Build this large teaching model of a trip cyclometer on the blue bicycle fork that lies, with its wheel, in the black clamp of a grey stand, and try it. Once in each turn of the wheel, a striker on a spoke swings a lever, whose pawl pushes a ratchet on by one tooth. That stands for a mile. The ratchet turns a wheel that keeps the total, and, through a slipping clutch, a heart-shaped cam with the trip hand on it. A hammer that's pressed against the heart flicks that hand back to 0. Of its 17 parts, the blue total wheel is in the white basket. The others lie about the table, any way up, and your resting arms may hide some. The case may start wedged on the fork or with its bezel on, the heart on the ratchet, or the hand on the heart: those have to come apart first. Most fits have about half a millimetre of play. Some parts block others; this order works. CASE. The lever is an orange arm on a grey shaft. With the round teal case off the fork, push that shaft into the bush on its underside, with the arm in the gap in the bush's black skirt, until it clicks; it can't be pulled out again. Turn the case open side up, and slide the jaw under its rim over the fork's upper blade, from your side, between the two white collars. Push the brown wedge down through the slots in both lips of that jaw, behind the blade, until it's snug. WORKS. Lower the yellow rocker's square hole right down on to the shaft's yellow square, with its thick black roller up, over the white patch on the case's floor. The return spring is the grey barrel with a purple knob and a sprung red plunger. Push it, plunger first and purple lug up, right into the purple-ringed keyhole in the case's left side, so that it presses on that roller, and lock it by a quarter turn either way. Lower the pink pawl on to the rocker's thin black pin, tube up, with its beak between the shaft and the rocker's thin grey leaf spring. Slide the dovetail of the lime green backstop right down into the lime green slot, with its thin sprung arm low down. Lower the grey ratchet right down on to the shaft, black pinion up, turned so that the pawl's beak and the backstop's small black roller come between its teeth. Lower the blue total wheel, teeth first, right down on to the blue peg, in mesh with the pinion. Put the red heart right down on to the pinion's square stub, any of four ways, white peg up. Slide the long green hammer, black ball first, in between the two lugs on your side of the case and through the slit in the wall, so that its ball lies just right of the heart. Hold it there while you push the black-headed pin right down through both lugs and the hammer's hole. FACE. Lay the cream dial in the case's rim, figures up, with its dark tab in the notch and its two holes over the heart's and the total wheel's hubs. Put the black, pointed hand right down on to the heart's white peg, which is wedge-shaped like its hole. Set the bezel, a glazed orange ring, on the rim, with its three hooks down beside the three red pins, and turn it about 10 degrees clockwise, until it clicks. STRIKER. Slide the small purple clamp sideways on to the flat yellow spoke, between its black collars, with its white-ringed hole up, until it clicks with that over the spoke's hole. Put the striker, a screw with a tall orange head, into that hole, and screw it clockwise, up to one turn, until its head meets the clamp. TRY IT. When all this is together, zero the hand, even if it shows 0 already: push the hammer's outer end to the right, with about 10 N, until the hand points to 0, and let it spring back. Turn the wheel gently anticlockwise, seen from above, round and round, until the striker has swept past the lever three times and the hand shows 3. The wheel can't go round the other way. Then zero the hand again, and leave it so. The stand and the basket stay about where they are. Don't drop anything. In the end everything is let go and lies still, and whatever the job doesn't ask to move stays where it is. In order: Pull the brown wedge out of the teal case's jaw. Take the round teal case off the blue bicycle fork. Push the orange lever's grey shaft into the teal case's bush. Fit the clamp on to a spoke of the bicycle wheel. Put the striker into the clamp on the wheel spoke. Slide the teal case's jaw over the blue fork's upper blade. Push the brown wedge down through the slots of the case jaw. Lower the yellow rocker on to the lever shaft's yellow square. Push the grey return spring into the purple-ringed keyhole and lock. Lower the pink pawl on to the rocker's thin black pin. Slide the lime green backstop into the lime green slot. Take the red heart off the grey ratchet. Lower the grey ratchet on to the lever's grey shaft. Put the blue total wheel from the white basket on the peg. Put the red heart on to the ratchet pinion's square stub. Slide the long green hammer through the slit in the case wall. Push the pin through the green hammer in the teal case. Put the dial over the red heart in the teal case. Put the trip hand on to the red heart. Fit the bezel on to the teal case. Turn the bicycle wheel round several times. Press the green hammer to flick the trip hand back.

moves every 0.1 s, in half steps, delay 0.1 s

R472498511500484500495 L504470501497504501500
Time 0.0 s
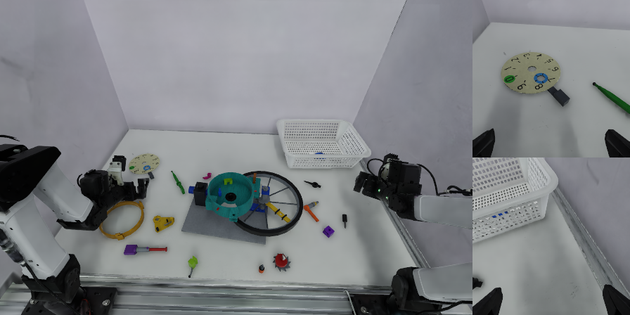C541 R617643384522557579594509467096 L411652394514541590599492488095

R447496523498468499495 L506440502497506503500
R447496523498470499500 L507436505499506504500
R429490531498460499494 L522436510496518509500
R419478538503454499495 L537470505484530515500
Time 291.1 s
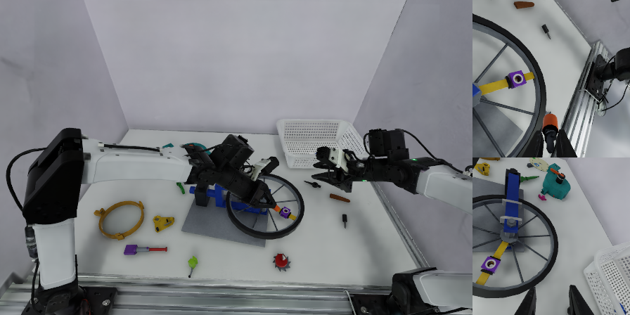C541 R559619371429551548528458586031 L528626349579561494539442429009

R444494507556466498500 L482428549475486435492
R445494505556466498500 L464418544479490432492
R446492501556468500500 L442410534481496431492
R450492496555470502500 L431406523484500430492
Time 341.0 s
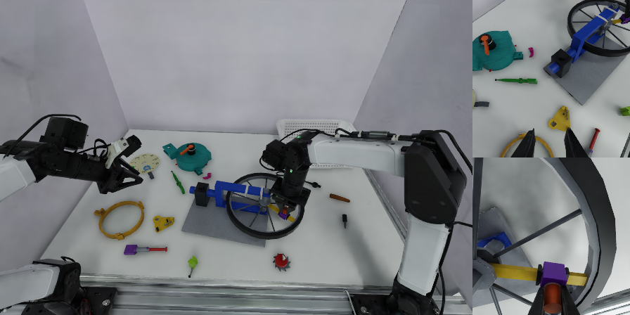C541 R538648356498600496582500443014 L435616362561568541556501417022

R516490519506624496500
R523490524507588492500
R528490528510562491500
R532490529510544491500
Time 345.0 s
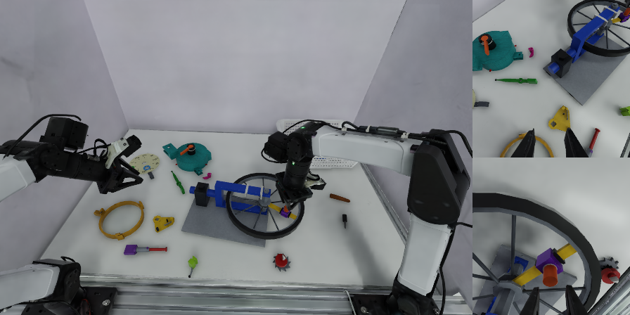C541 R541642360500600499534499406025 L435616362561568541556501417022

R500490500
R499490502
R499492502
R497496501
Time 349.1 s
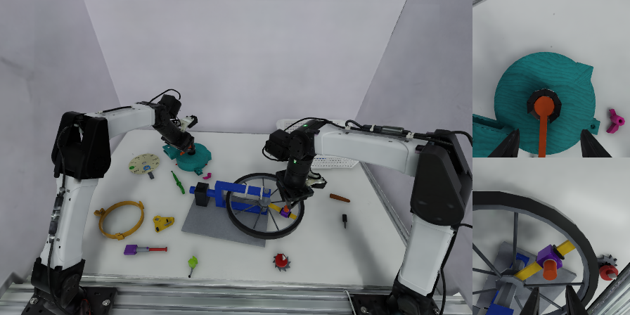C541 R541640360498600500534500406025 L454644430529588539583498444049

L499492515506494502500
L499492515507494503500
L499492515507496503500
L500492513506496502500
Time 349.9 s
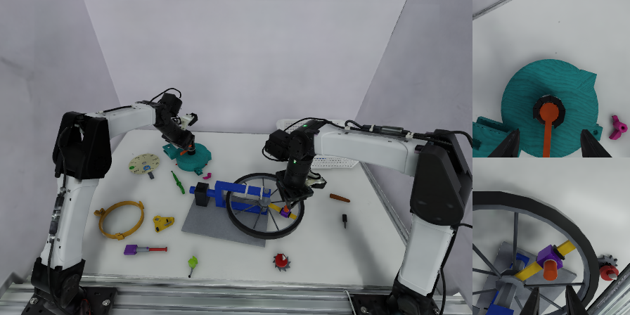C541 R541640360498600500534500406025 L454643433527586542584500446049

L499506497
L499504497
L499506497
L499504497
L499504497
L499502497
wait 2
L502516507
L505528515500502500500
L507534520500504500500
L507524522
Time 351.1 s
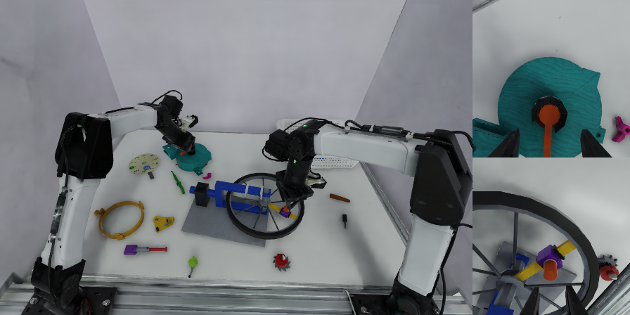C541 R541640360498600500534500406025 L454647433526588541584500446049

L509508522505504498500
L510494523508504497500
L512492524508504497500
L513496522507504498500
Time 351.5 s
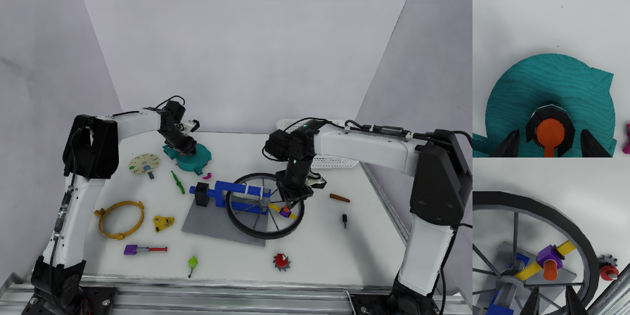C541 R541640360498600500534500406025 L455652434526588539584499446049

L513502518505504498500
L513504516505504498500
L514500514505504498500
L512492513505504498500
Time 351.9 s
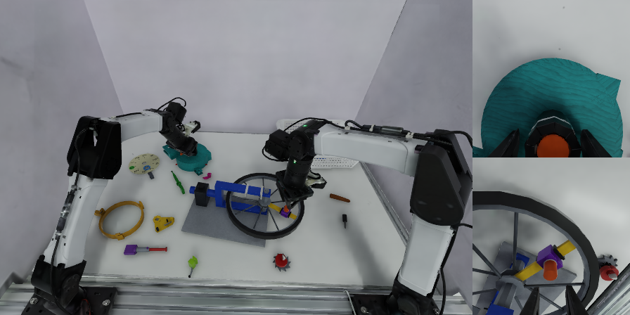C541 R541640360498600500534500406025 L455654436526588539584499446049

L513486511507504498500
L512486509505504498500
L511488506505504498500
L508488507505504498500
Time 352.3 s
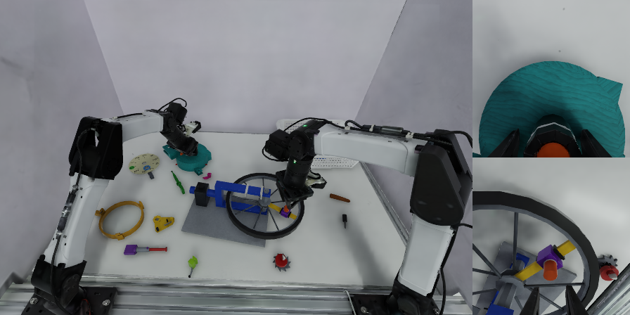C541 R541640360498600500534500406025 L456654436526588540584499446049

L509488505505504498500
L507490505
L506492502
L504492501
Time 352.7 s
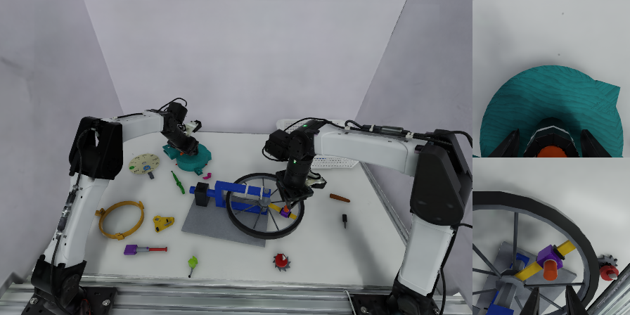C541 R541640360498600500534500406025 L456654437527587541584500445049

L502494501
L500494500
L500494500
L500496500
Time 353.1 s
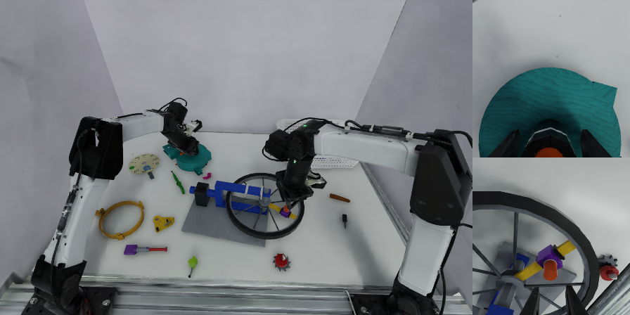C541 R541640360498600500534500406025 L457653437528587541583500444049

L500496500
L500496500
L500494500
L500496500
L500496500
L498496499
L498496499
L498496499500500500460
L500496500500500500460
L500496500500500500464
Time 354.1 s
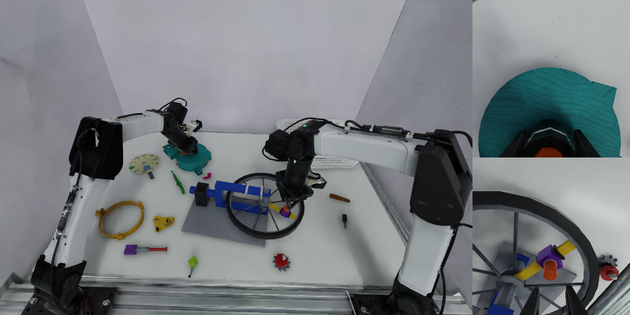C541 R541640360498600500534500406025 L457653437528587541583500444036

L500496500500500500466
L500496500500500500466
L500496500500500500466
hold
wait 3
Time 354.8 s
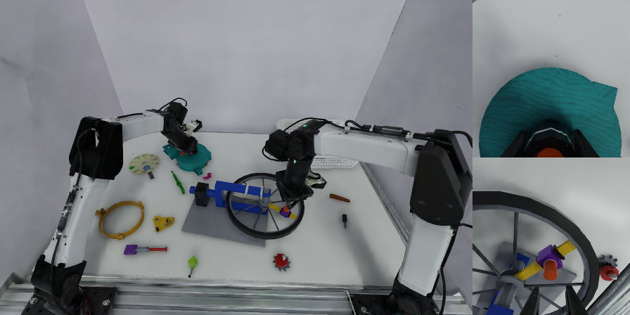C541 R541640360498600500534500406025 L457653437528587541583500444035

hold
hold
hold
hold
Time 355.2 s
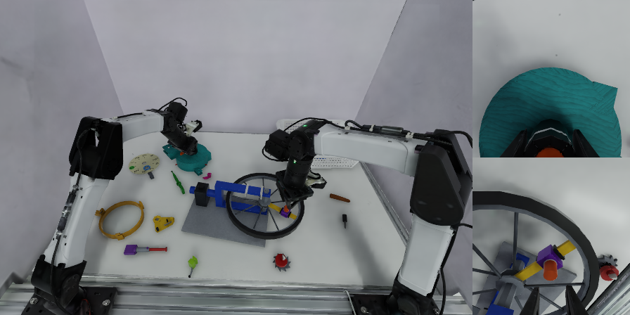C541 R541640360498600500534500406025 L457653437528587540583500444035

L499498502
L501498503
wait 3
R479476509511496511500 L501460503
R459452517519490522500 L504424501503498499490
R442426523530486533500 L522388498508494490490
R429402524538482542500 L540374490511492483490
R433402520537482544500 L548382475510490480490
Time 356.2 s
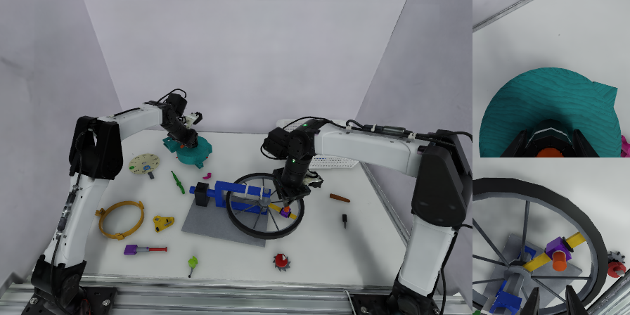C541 R536636362491599507537510408025 L459643439529585544583500445035

R438412517535482543500 L552380470510490478490
R444432513531482537500 L550378476512488475490
R446448507529482537500 L543380476513488471490
R448462502528482534500 L540386472512488468490
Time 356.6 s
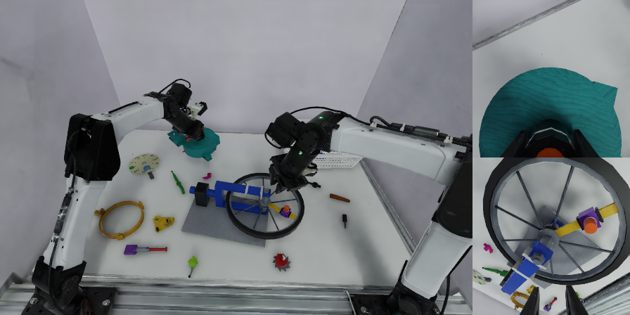C541 R529626364476595520539529412025 L467631435535581548584496446035

R451466501526482533500 L536396473512488468490
R449462504530482535500 L542404467513490464490
R447462506531482537500 L548412465514490463490
R448462502532482535500 L547422466512492462490
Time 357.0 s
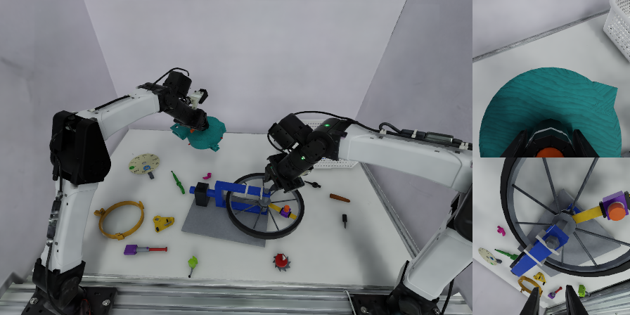C541 R524623364464589528540542418025 L472617430542574553585488449035

R445460503531480537500 L551418466516492459490
R442458506533480538500 L553410467517490455490
R445460505533482538500 L549412467517490455490
R445460505535482539500 L552406464518490453490
